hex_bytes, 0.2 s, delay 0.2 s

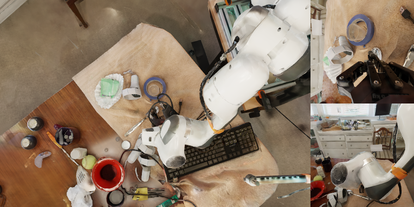R -7 1097 85, -24 80 55, 64 56 -53, 13. Camera 1152, 0 99 11, 100 0 0

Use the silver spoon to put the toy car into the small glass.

8077FD7FE800800800FFF
